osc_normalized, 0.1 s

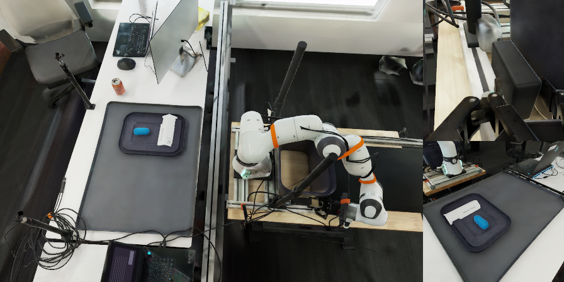R -356 201 48, 91 -25 -34, -24 -97 7, 46. Camera 162 598 1485, 2 -45 -89, -100 -7 1

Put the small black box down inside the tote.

[0.000, 0.000, 0.000, 0.000, 0.000, 0.000, 0.89]
